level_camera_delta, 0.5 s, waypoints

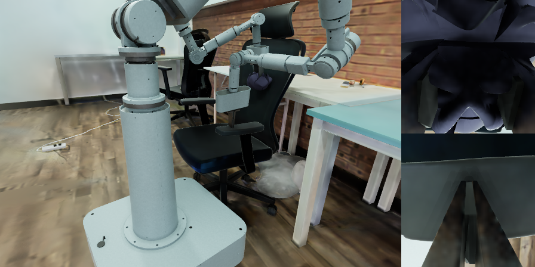R 144 382 1043, 3 97 24, 92 -11 37, 0. L 329 219 1354, 16 99 7, 39 0 -92, 37. Camera 1066, 0 38 92, 100 0 0

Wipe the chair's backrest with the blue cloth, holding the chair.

R500500500500500500500 L509500479499501500463
